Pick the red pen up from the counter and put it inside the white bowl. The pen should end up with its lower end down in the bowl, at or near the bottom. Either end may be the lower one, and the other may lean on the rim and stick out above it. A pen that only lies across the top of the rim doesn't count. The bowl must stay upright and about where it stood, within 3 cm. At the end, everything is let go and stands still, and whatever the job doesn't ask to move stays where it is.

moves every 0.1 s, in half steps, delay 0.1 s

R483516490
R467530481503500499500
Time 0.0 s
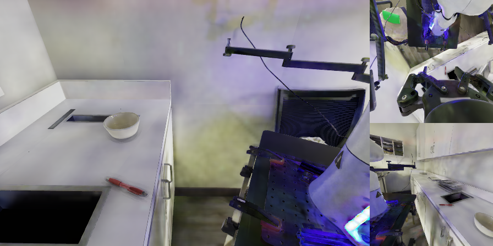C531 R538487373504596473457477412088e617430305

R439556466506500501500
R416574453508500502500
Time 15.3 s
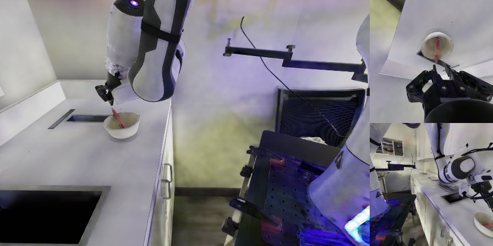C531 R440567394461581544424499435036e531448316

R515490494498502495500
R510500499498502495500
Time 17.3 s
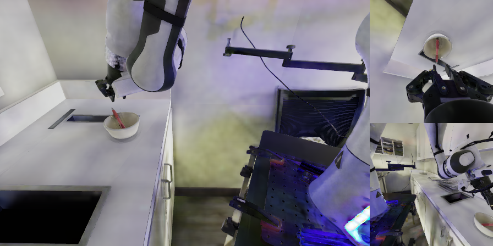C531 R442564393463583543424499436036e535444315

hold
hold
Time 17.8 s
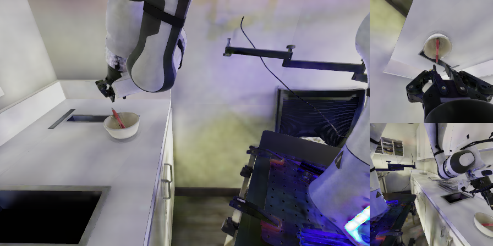C531 R442564393464583543424500435036e535445315

done
